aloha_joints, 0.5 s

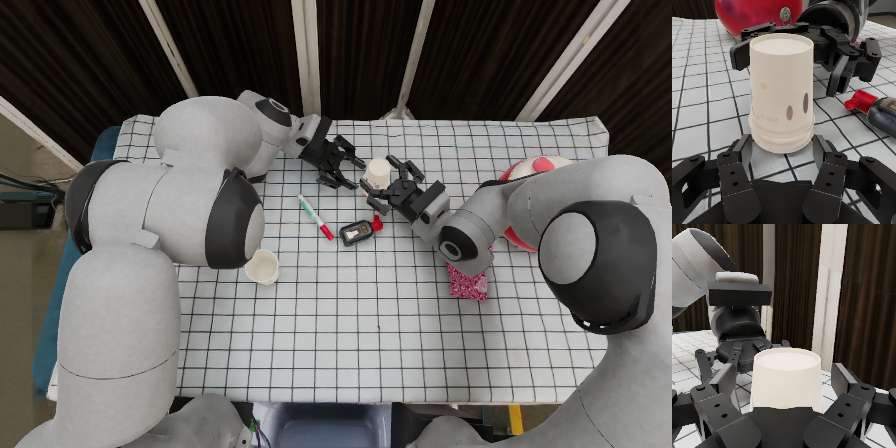R joints -15 42 14 -128 127 103 137, 598 -60 82, 66 75 2, 75 -66 2, 85. L joints -7 55 2 -87 -68 104 96, 608 -15 30, -23 -86 -45, -96 26 0, 55. Camera 158 8 853, 35 2 -94, 9 -100 1
[-0.131, 0.952, 0.042, -1.519, -1.178, 1.816, 1.675, 0.65, -0.255, 0.727, 0.251, -2.237, 2.209, 1.797, 2.394, 1.00]

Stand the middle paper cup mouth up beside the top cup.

[-0.131, 0.952, 0.042, -1.519, -1.178, 1.816, 1.675, 0.65, -0.238, 0.762, 0.249, -2.188, 2.205, 1.824, 2.421, 0.99]
